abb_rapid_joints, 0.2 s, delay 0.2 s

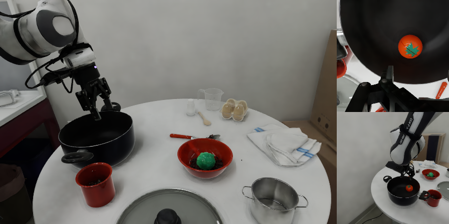R joints 47 33 -30 -117 1 145 93, 579 140 159, 6 -24 -97, 96 29 -1, 78. Camera 148 -364 453, 77 47 -44, 49 -87 -7
MoveAbsJ [46.8,33.4,-29.8,-116.8,1.3,144.8,93.3], vmax, fine, tool0;
g_MoveTo 78.2;

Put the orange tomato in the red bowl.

MoveAbsJ [45.4,36.3,-28.6,-116.1,2.6,147.1,92.5], vmax, fine, tool0;
g_MoveTo 78.6;
